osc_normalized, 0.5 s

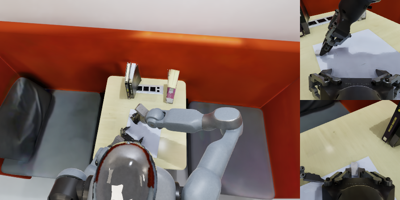R 453 81 14, 30 49 -82, 86 -52 0, 16. L 360 40 3, 66 -43 -61, -56 -83 -1, 103. Camera -6 -45 1220, 44 2 -90, 7 -100 2

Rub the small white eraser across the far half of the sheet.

[-0.001, 0.000, 0.001, 0.000, 0.000, 0.000, 0.97, 0.000, 0.000, 0.000, 0.000, -0.002, -0.001, -1.00]
